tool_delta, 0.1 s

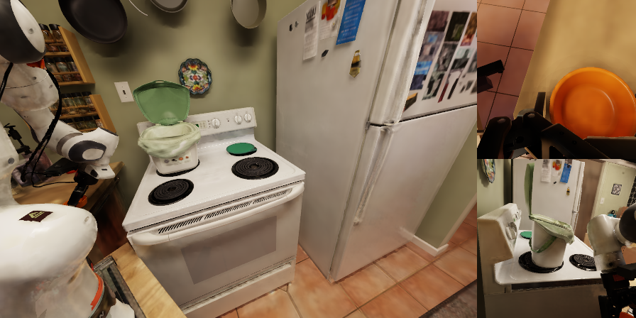R -723 381 504, -56 76 -32, -49 1 87, 88. Camera 394, -4 42 91, 100 9 0

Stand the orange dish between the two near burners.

R500499496500500500501
